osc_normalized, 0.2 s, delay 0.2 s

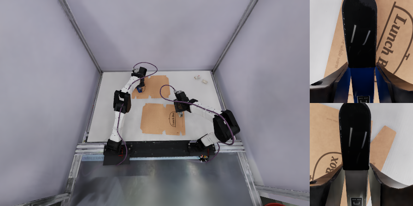R 296 -171 52, 50 7 -86, 19 -98 3, 37. L 544 172 45, 51 27 -82, 34 -93 -9, 37. Camera -140 39 951, 49 -1 -87, -3 -100 0

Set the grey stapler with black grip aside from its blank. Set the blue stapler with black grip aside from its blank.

[0.056, -0.028, 0.005, 0.004, -0.011, -0.010, 1.00, 0.025, 0.047, 0.029, -0.003, -0.017, -0.008, 1.00]
